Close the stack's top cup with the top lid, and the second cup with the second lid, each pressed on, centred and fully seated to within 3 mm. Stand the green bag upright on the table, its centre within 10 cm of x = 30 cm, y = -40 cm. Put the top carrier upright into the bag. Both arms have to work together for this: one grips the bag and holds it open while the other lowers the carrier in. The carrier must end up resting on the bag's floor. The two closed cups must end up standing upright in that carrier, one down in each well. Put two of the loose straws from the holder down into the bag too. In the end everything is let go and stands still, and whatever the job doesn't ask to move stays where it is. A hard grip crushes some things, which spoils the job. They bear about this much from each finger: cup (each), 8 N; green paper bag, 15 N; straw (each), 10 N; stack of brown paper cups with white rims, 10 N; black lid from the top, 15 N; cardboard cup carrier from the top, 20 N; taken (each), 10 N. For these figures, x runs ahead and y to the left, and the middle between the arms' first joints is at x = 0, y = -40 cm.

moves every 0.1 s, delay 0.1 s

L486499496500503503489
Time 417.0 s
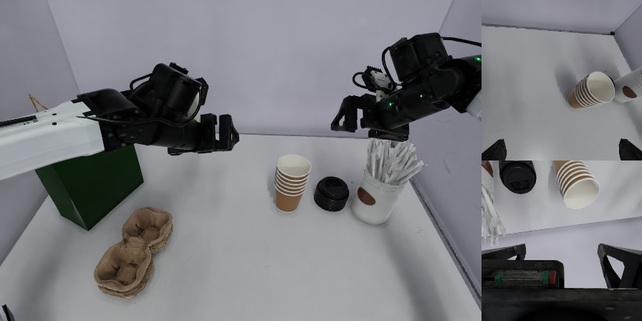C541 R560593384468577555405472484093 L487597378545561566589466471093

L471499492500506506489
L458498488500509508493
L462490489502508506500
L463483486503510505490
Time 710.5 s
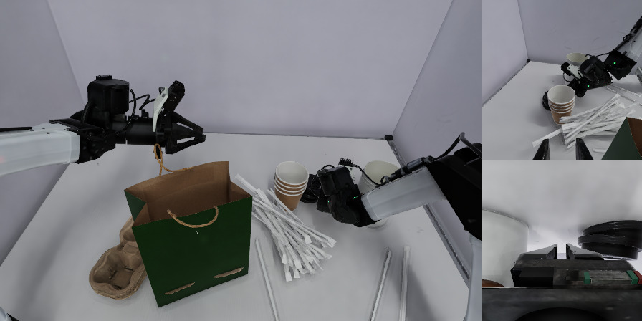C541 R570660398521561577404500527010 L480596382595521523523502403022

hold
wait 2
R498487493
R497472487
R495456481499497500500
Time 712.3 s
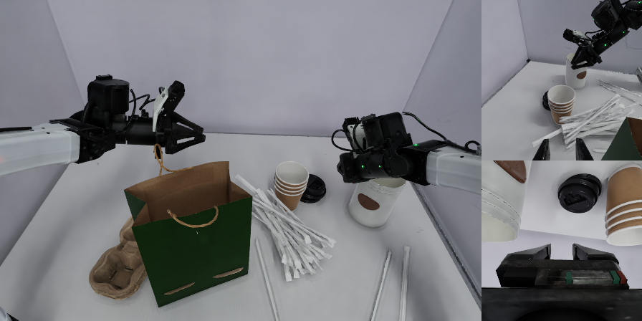C541 R566626393485571569403504475030 L480596382595521523523502403022

R492507505486466494509
R492507504487466496515
R493504504489465499510
R493502505492465502516
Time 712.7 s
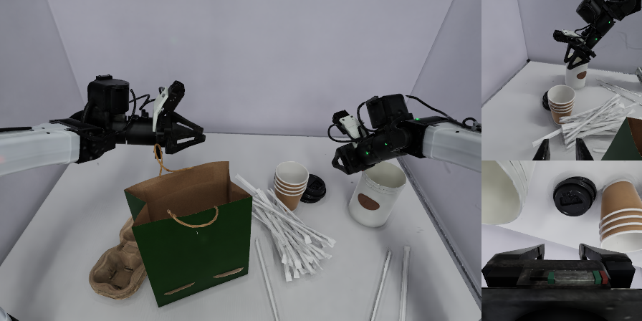C541 R565626398473578556414506449047 L480596382595521523523502403022

R493502505494465505510
R492501504496465507516
R491500504498465509510
R491499499498473509507
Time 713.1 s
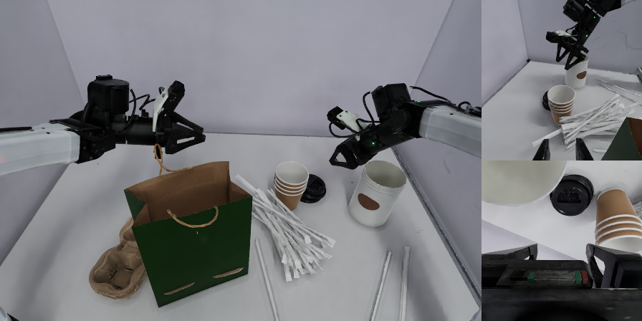C541 R565626403459580544431504428065 L480596382595521523523502403022

R491497498500475510510
R491496496500477510510
R492494500501478511506
R495495499500483510500
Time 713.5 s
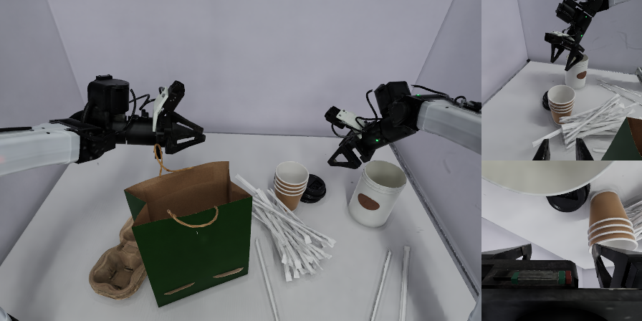C541 R563627406447577535447502415078 L480596382595521523523502403022

R496496498500485510510
R495495497500484511510
R494493501502483512507
R496494501502484512500
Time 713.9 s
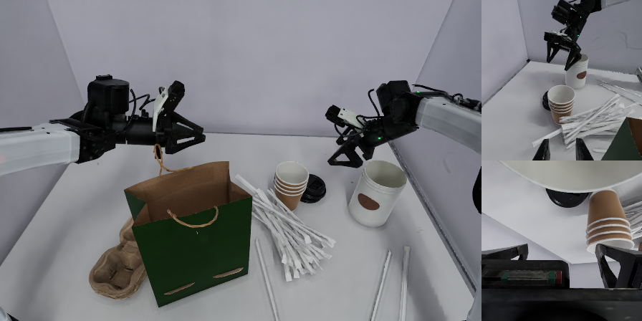C541 R563627408440574530458503409087 L480596382595521523523502403022

R497495496500488511500
R497495493498491509500
R496493492498494508500
R496493493498495507500
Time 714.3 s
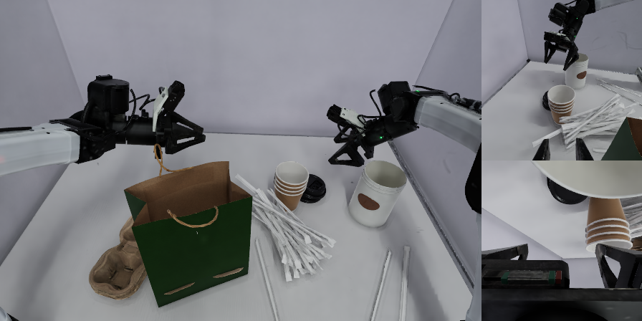C541 R563627409435571527466503406087 L480596382595521523523502403022

R497494494497496507500
R498495495497497506500
R499496496498498505500
R498498496498499504500
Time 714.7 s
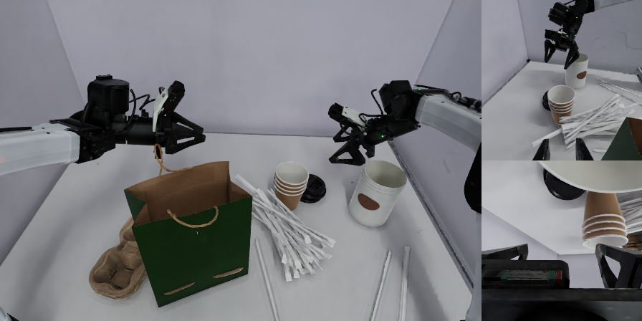C541 R562626409432569524468501405087 L480596382595521523523502403022

R498499497
R498500498
hold
hold
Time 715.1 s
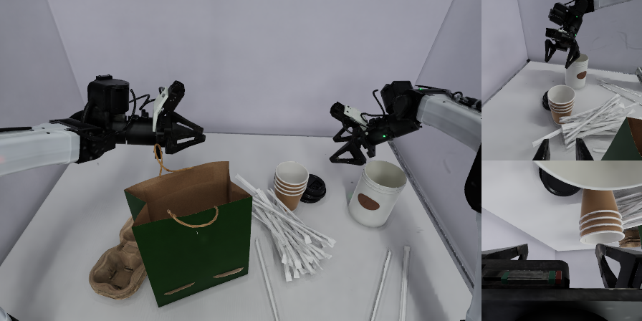C541 R562625408429567523469499405087 L480596382595521523523502403022

hold
R500502500
R500502500
R500502500
R500502500
hold
R500502500
R500502500
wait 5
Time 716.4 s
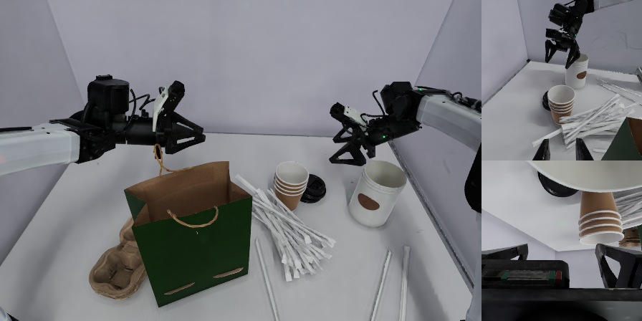C541 R562625408429567522469498405087 L480596382595521523523502403022

hold
R498515501498499492500
R496530501495498484500
R494544502493498478500
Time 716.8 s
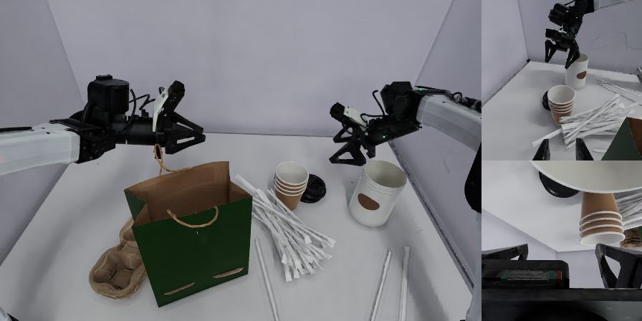C541 R562626408431568523468499405087 L480596382595521523523502403022

R491550502492497475500
R493538500494497479500
R495534501497497484500
R497531503499498488500
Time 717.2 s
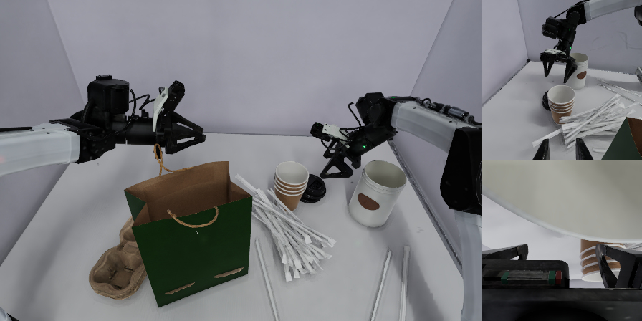C541 R559641408445582514470496405087 L480596382595521523523502403022

R498523504500498491500
R494526505501498494500
R491525505501498496500
R491524506502499497500
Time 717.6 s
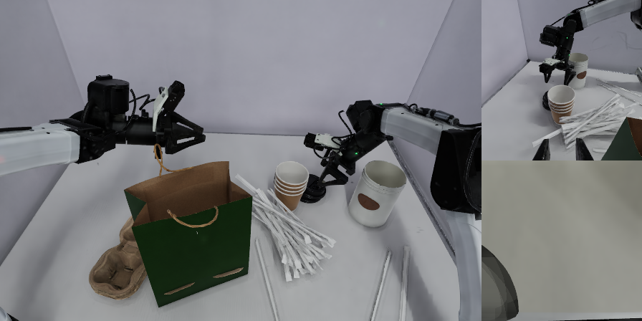C541 R558649408451586512470497405087 L480596382595521523523502403022

R493519504
R494519502
R494516502
R494516501
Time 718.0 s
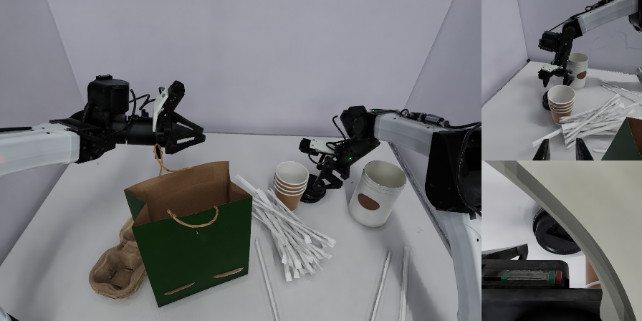C541 R556654409452587513471499404087 L480596382595521523523502403022

R494515501
R495515500
R495514500
R495515500
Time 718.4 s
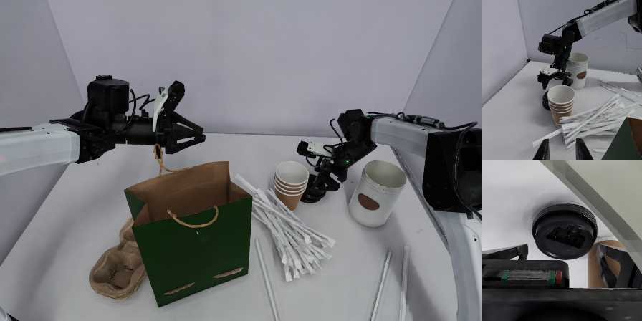C541 R556656410452587514471499404087 L480596382595521523523502403022

R495515499
R495513499
R497510498
R497507499
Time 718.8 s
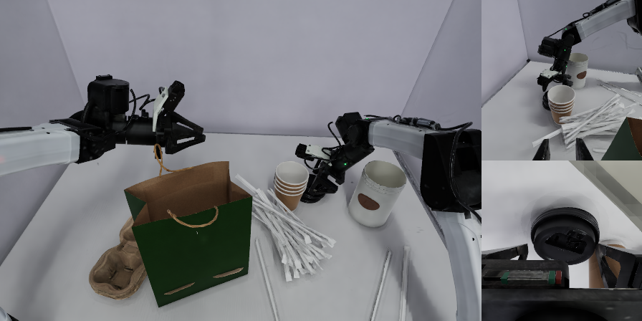C541 R555659410452587514471499404087 L480596382595521523523502403022

R498505499
R498506498
R498505498
R498505498
R498504498
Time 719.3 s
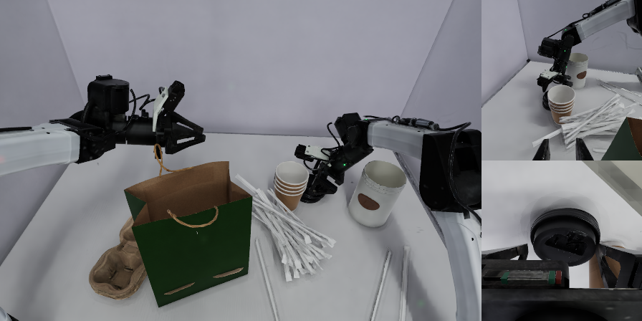C541 R555660410452587514471499404087 L480596382595521523523502403022

R499502499
hold
hold
hold
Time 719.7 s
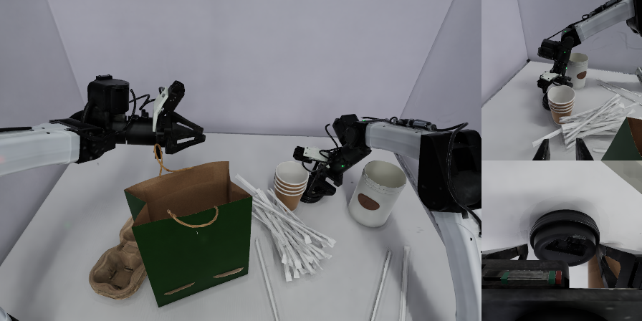C541 R554661410453587513471499404087 L480596382595521523523502403022

R499499501
R498499501
R498499501500500500494
R498498501500500500494
R498498502500499500495
R498498502
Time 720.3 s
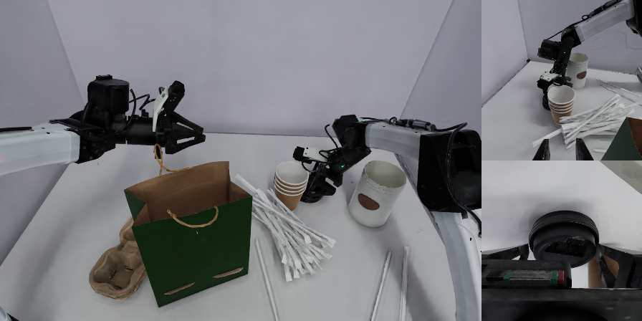C541 R554661410453587513471499404085 L480596382595521523523502403022

R498498502
R499498501
R499498501501500501507
R499498500
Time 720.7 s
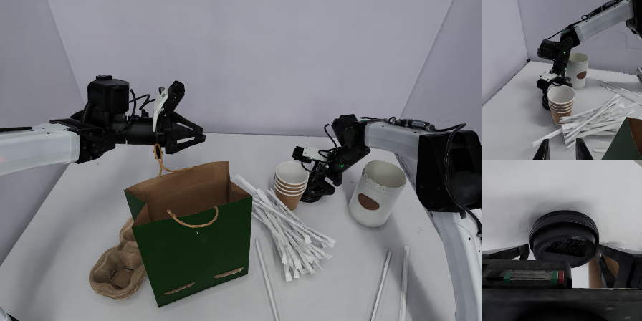C541 R554661410453587513471498404085 L480596382595521523523502403022

hold
R500498500
hold
hold
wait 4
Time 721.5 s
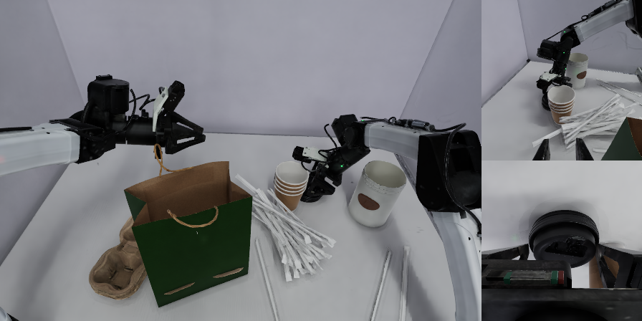C541 R553661410453587513471499404084 L480596382595521523523502403022

hold
hold
R501498499500500500514
hold
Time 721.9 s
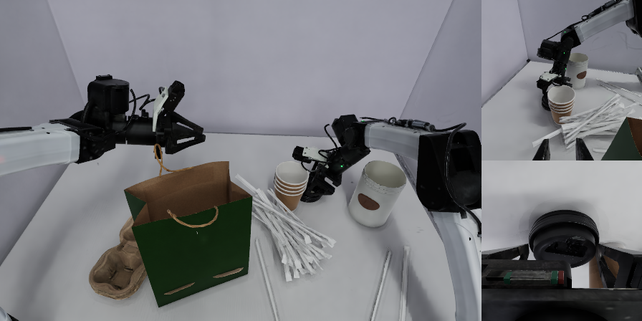C541 R553661410452587514471499404085 L480596382595521523523502403022

hold
R500496501500500500496
R500496502
R500496502
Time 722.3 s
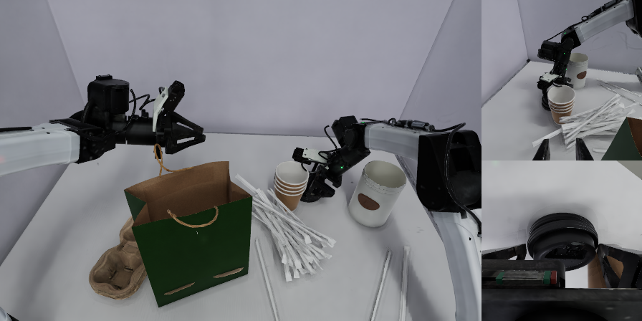C541 R553662410452587513471498404090 L480596382595521523523502403022

R500493502
R500491501
R500491502
R500491503
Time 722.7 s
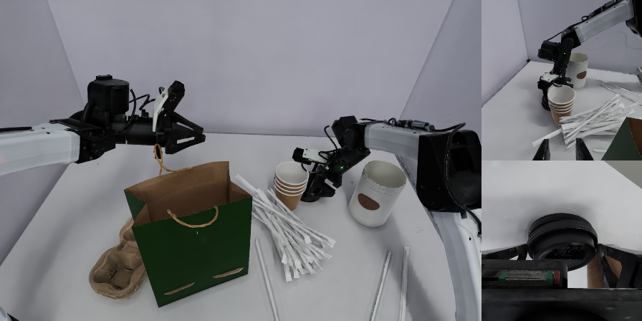C541 R554662409453587512471498404089 L480596382595521523523502403022

R500491504
R499491505
R499491505
R499492505
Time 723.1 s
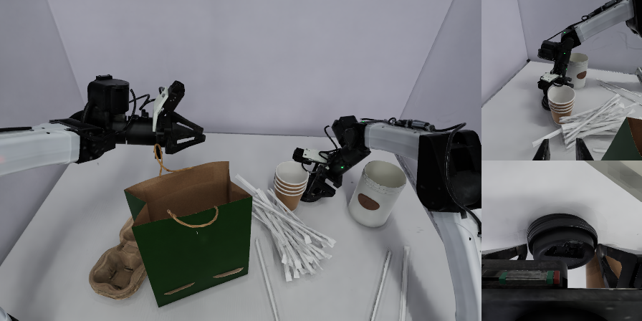C541 R554661409453587512471497404089 L480596382595521523523502403022

R500495503
R500497501
hold
R500499500500500500493
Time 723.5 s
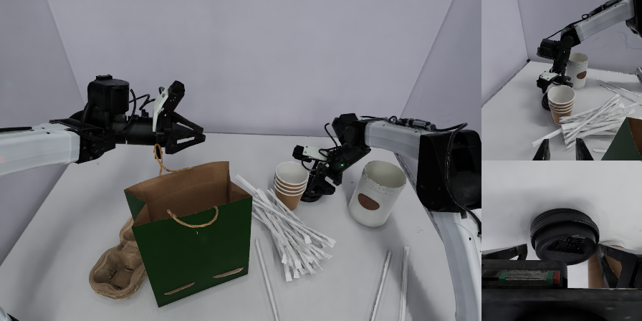C541 R553660410452587513471498404089 L480596382595521523523502403022

R500498500501500500493
R500498501501500500495
hold
hold
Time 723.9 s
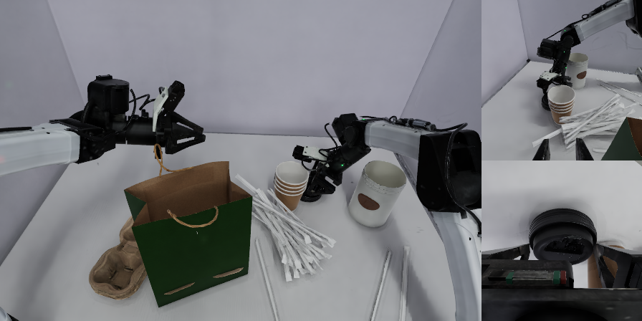C541 R553660410452587512471498404082 L480596382595521523523502403022

hold
hold
hold
hold
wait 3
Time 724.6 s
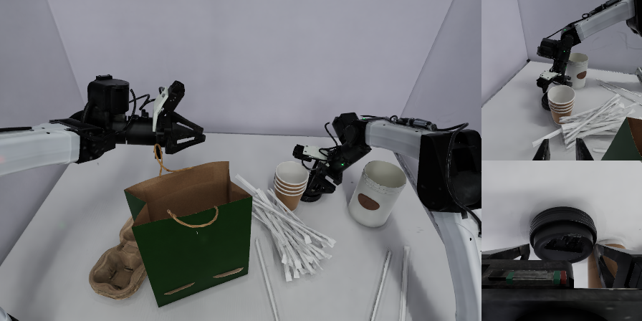C541 R553659410452587513471499404082 L480596382595521523523502403022

R500502500
R500502499
R500502499
R501502498
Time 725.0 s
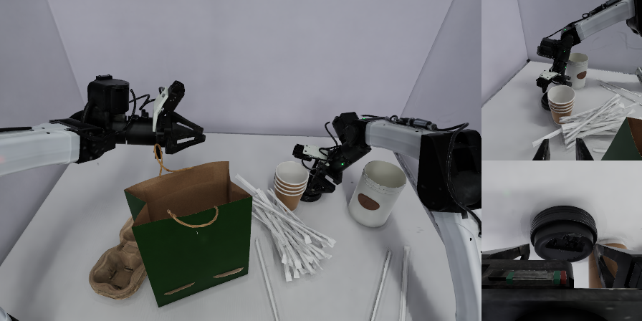C541 R553659411452587514471499404082 L480596382595521523523502403022

R501503498
R501503498
R501503498
R501503498
R501502498
hold
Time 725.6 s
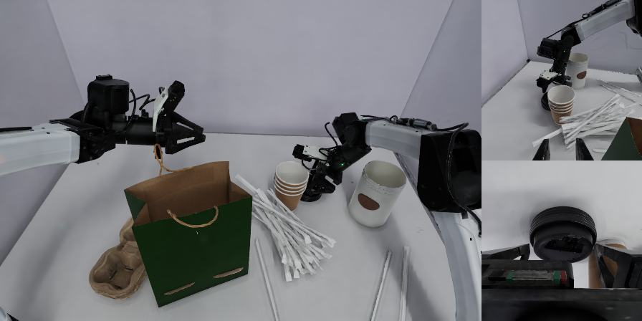C541 R553659410452587514471499404082 L480596382595521523523502403022

hold
hold
hold
R500499501500500500493
R500499501500500500493
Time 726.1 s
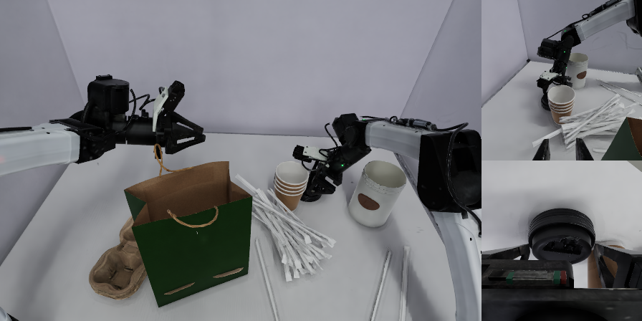C541 R553660410452587513471499404081 L480596382595521523523502403022

hold
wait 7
R503500499499503497500
R506500497498506495500
R509500496497508493500
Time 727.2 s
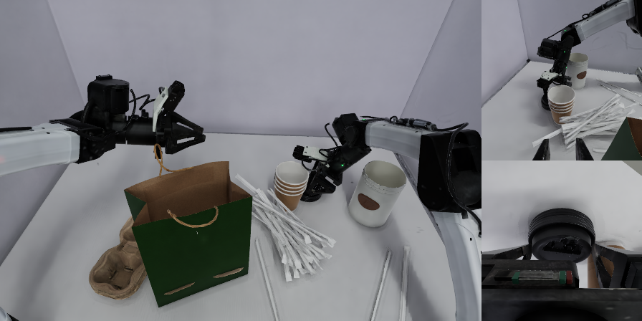C541 R554660410453587513471499404077 L480596382595521523523502403022

R511501494496510491500
R511502491495511491500
R510503490494511490500
R510504488494511490500
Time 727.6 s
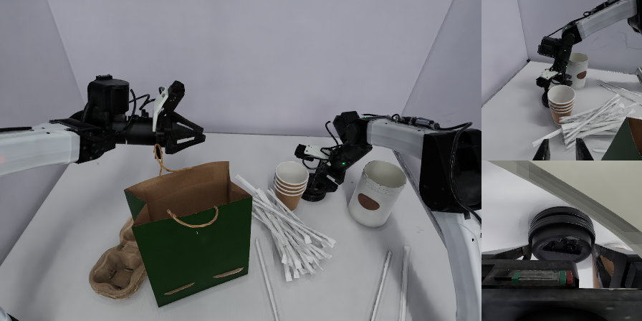C541 R557659410460590515464500407077 L480596382595521523523502403022

R510506486493511489500
R511506487492511489500
R512506486492510489500
R514506486491510488500
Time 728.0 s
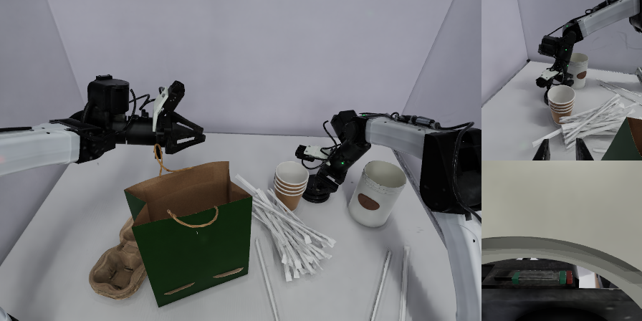C541 R559659408469594515456500410077 L480596382595521523523502403022

R514506487491510488500
R514506488491510488500
R513508488491510488500
R513511487491509488500
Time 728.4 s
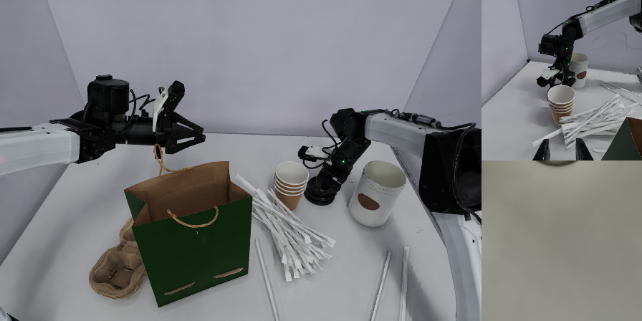C541 R563657406479597512449500414077 L480596382595521523523502403022

R513515486490509488500
R510517488491507490500
R507519490492505493500
R504522492493504495500
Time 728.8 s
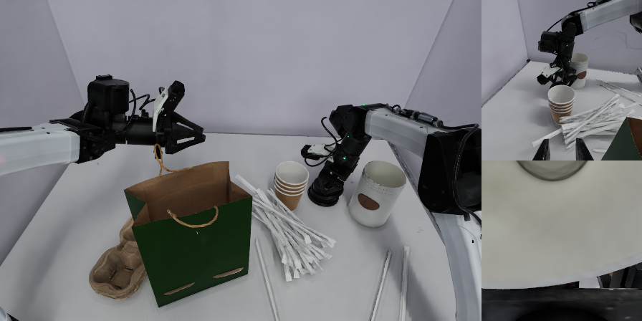C541 R566655405487599510444501417077 L480596382595521523523502403022

R502524492493503496500
R501524493493502496511
R501523493494501497511
R500521494494501497508
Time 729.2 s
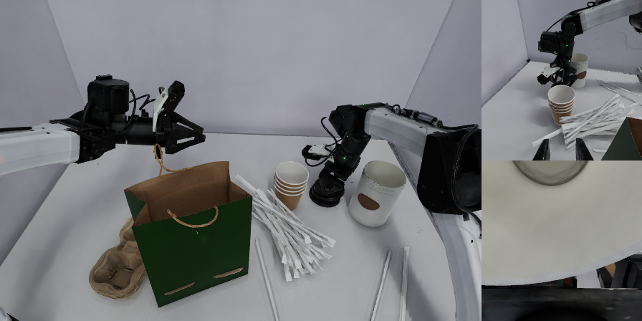C541 R566656404490599508442501418083 L480596382595521523523502403022

R500514495496501498500
R500506497
hold
R500497501
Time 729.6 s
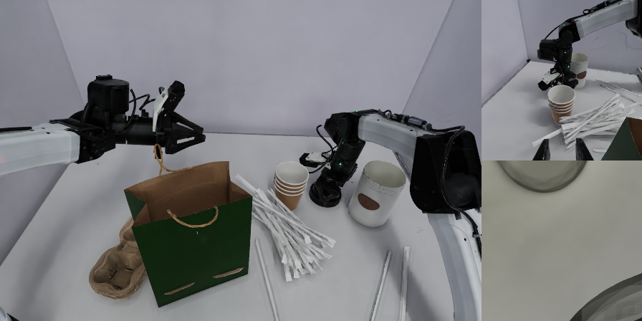C541 R566661403492600504441499419087 L480596382595521523523502403022

R500497501
R500486501
R500475501
R500460500502499501500
R501451498
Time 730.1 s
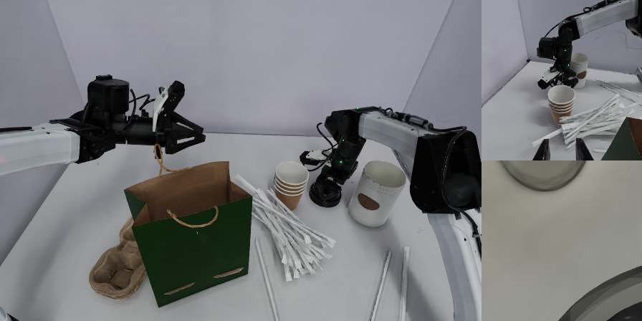C541 R566658404492600505441499419087 L480596382595521523523502403022

R501440493503499501500
R501427491506500502500
R497419484507502503500
R492413477508503503500
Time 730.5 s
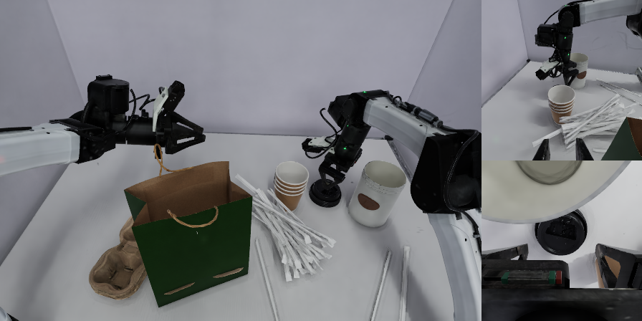C541 R566646404491599506441500419087 L480596382595521523523502403022

R492430481507503503500
R486447474505506503500
R483465468502509502500
R481474463501512502500
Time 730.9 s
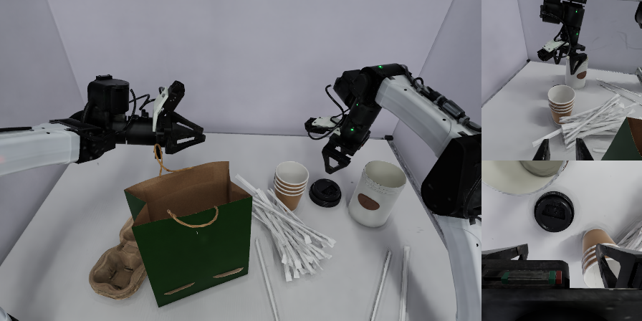C541 R563628398489599512439503421087 L480596382595521523523502403022

R477478460501513502500
R475480461502515503500
R475482465503516503500
R474486467503517503505
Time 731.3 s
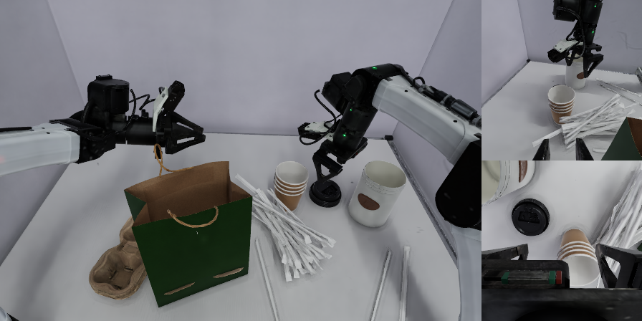C541 R555625385491599509431500427087 L480596382595521523523502403022

R473489468503517503505
R474492468502518503500
R473498471502517503500
R473503474502517502500
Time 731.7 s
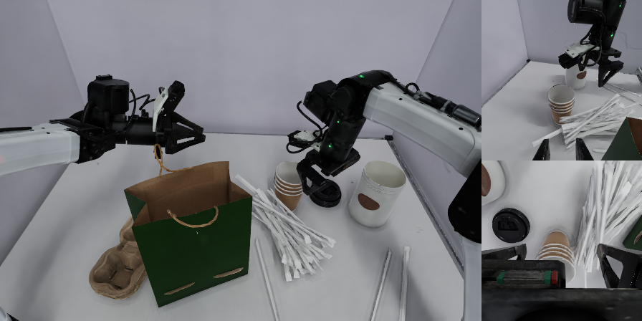C541 R546624374492599508423499436091 L480596382595521523523502403022

R474508478501516502500
R481505487502513502500
R485505492502511501500
R489507496502509501500
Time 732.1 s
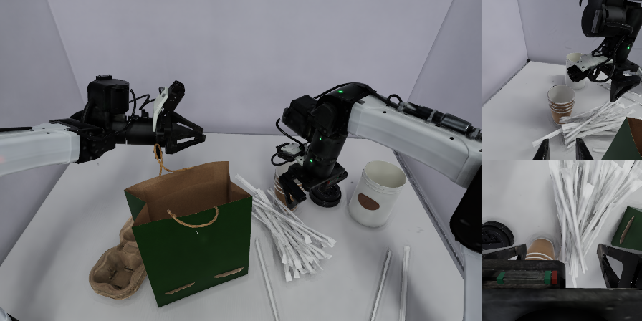C541 R537627366493600507416498445091 L480596382595521523523502403022

R490510496502507500500
R490513495501506500500
R491513497501505499500
R493512499500504499500
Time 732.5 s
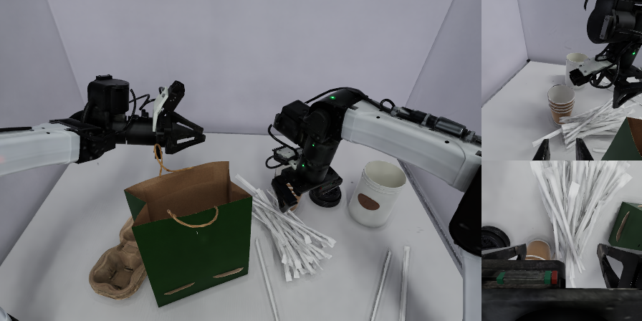C541 R534629363493599508413498451091 L480596382595521523523502403022

R494513500500504499500
R495514500500503499500
R494514499500503499500
R494514499
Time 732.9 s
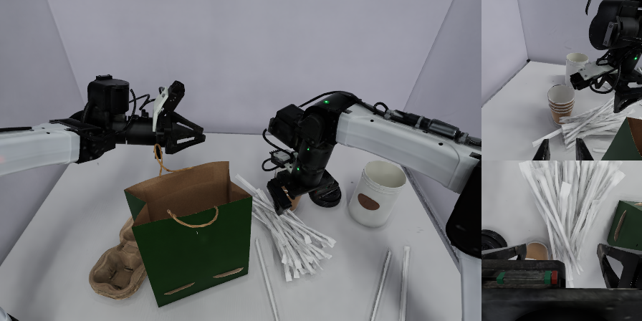C541 R532630363494599508411498453091 L480596382595521523523502403022

R497513499
R499513500
R501511501
R501510502
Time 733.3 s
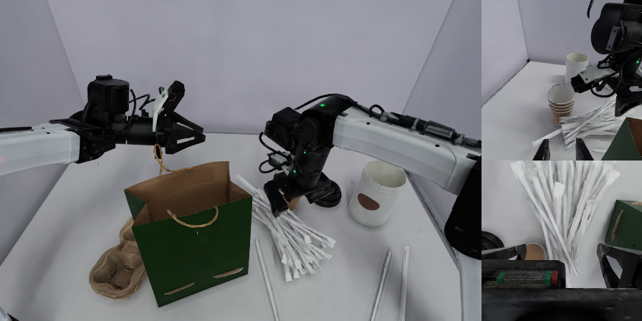C541 R530631362494599508411498455091 L480596382595521523523502403022

R501510502
R501509502
R501508501
R501505501
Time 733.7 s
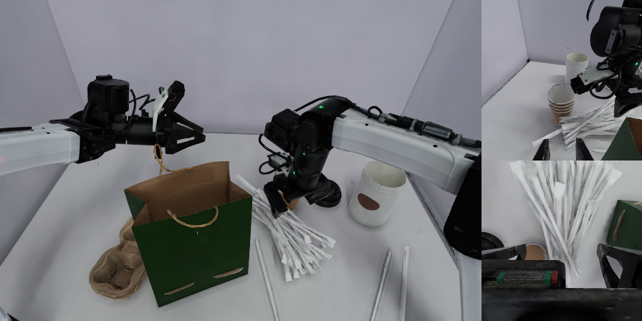C541 R530632362494600508411499455091 L480596382595521523523502403022

R501502501
hold
hold
hold
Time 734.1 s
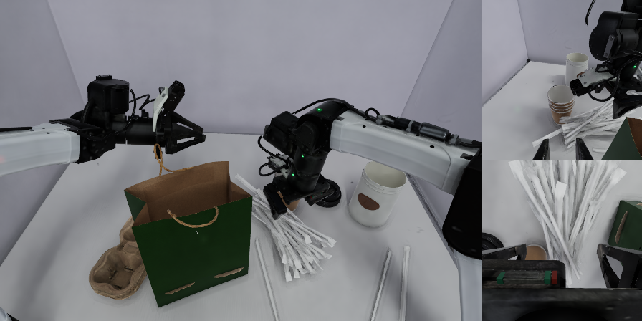C541 R531633362495600508411499455091 L480596382595521523523502403022

hold
R501503499
R501506499
R501508498501500500500
R500507499
R499505500503500502500
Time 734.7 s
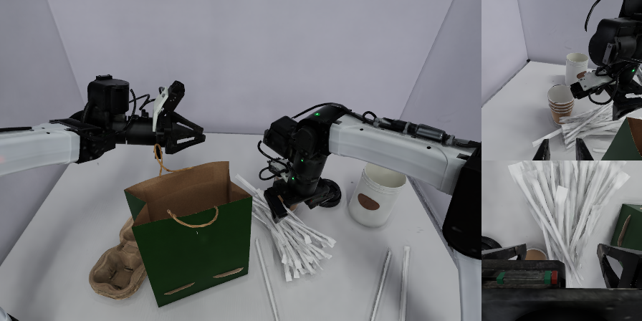C541 R531637362496600507411500455091 L480596382595521523523502403022

R498502500504500503500
R497500501505500504500
R497494501505500504500
R496491502506500505500
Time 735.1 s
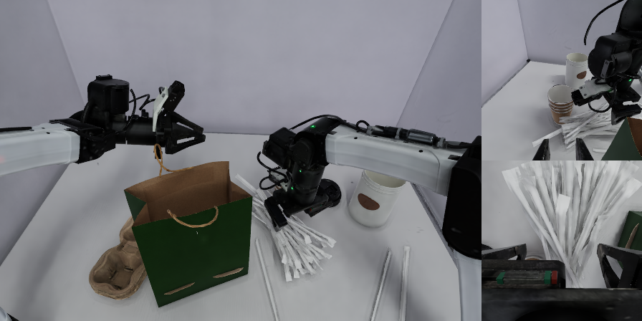C541 R532643361498600506411501455091 L480596382595521523523502403022

R496489502506500505500
R497490501506500505500
R497490501506500505500
R497490502507500506500
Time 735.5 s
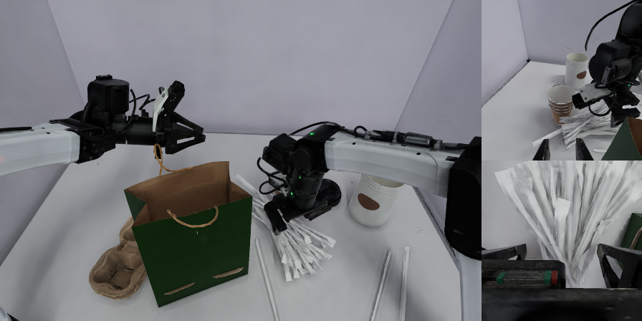C541 R532645360498600507411501455091 L480596382595521523523502403022

R497490502507500506500
R497491502507501505500
R497490503506501504500
R497490503505501504500
